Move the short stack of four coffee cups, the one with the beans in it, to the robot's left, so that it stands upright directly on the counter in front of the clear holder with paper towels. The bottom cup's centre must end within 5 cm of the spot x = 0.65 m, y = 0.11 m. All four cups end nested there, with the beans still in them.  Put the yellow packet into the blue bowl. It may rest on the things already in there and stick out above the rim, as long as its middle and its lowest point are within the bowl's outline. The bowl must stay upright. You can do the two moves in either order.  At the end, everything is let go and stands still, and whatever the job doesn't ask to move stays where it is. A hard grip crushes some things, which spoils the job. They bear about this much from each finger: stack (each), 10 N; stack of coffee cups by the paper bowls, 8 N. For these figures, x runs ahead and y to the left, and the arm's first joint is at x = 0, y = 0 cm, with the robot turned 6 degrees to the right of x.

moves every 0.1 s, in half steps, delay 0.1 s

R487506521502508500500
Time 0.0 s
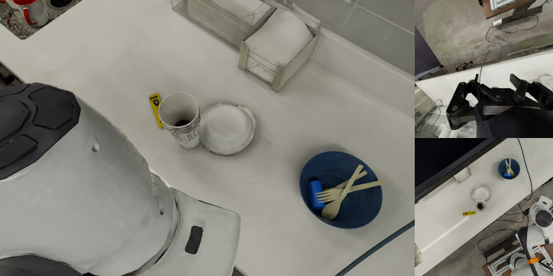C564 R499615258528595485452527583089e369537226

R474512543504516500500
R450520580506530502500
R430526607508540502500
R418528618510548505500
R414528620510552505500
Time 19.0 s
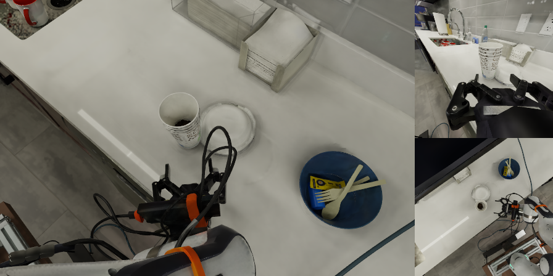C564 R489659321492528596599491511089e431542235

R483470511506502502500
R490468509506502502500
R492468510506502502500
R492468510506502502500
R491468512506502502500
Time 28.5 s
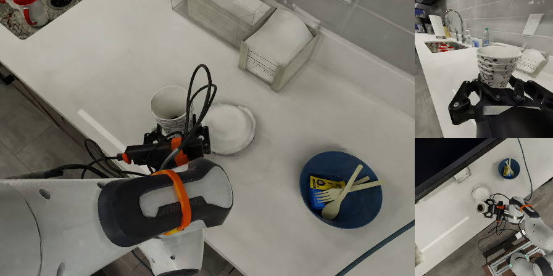C564 R482655346492527596599492510076e431541243

hold
hold
hold
hold
hold
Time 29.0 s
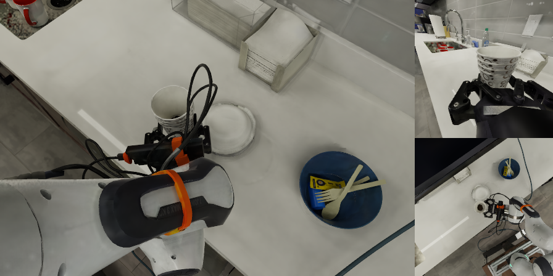C564 R482655346493526596599491510076e431541243

R497498520
R494494542
R488490570500500504500
R483490589500500506500
R481494601499500510500
R483496603499500512500
R485500603499502514500
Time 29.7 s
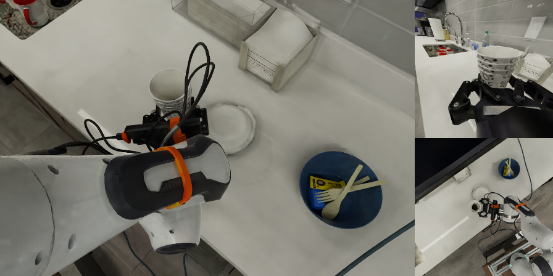C564 R480652358492524597599493510076e434543245

R487504601499502516500
R489508602499502514500
R489512602497502512500
R489522602497502510500
R489530600498502508500
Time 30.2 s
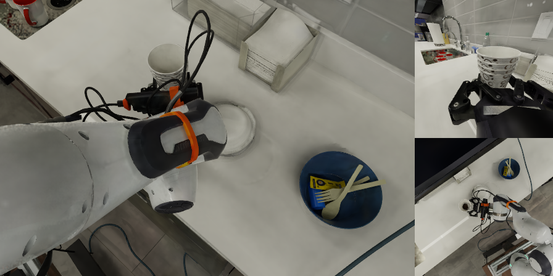C564 R477652376491522597599498510076e441548250

R492546582
R497560564
R504562538
R507558522
R507542512
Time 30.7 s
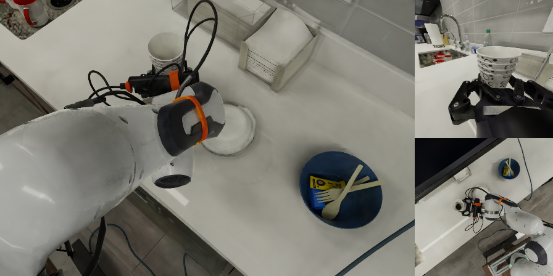C564 R475658388490521597599501510076e450556255

R506526508
R502516508
R498510508494500498500
R496508506494500498500
R496508506494500498500
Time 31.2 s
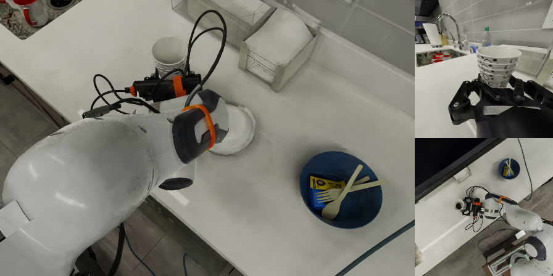C564 R476661388491520598600501509076e453560255

R496508504494500498500
R498506502
R498504498496500500513
R500504494496500500513
R500502494498500500510
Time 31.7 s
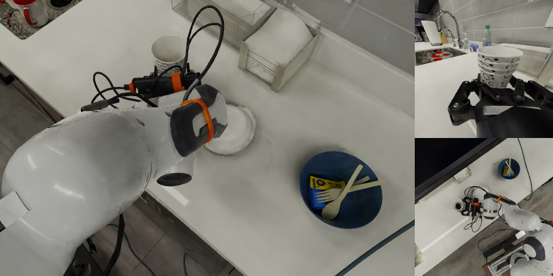C564 R476662390491522597600500509083e453560257

R500498494
R497492486
R493490476
R492486458
R491480441
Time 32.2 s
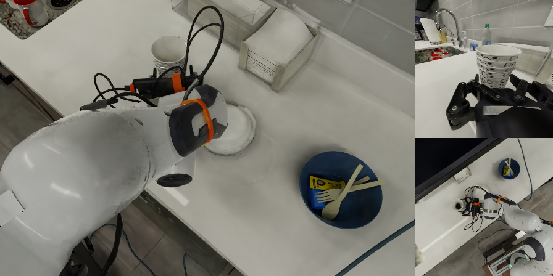C564 R476663388491524597600500509089e452559257

R494472428
R492464423
R487464431504498506500
R481458433504496506500
R477454435504494506500
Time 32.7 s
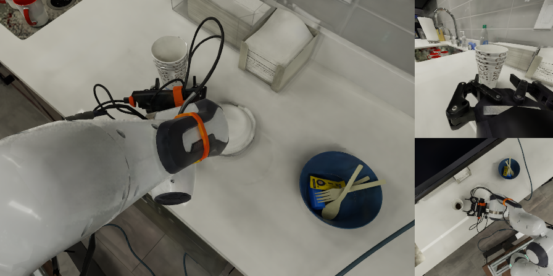C564 R479660378495525597600498506089e447553253

R479454443504492504500
R480458451504492504500
R478468467504492506500
R473478481504490506500
R471484488504490506500
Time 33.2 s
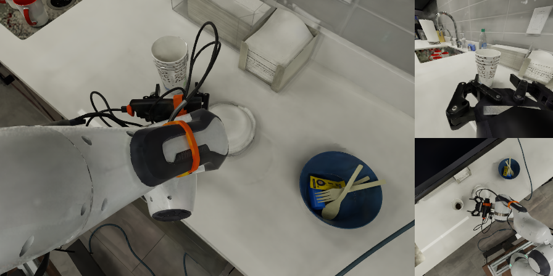C564 R481655370496524597600498505089e440547250

R472488495504490506500
R474488495504492506500
R476488495504492506500
R480490495504494504500
R488492495
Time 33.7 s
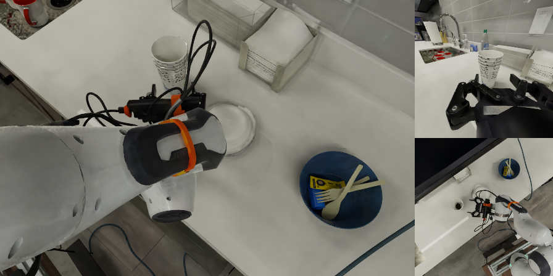C564 R478654369493524597600500508089e439546249

R494496498
hold
hold
hold
hold
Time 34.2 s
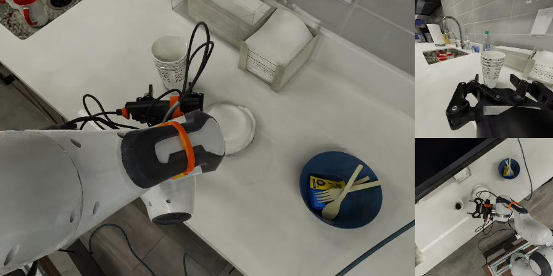C564 R477653369491523597600501509089e438546248

hold
hold
hold
hold
hold
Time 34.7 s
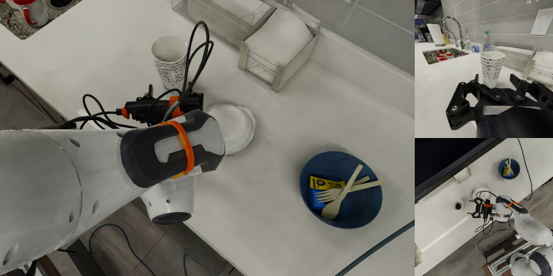C564 R477653369491523597600500509089e438546249

hold
hold
hold
hold
hold
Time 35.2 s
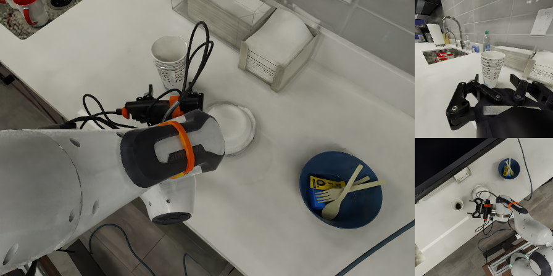C564 R477653369491523597600500509089e438546249

done
